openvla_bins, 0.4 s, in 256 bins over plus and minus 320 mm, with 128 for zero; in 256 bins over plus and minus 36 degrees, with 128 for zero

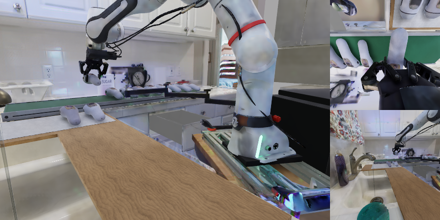R -379 -158 1024, -23 86 45, -81 9 -58, 59. Camera 237, 0 -97 -22

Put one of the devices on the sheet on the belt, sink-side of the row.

131 130 148 124 126 134 56
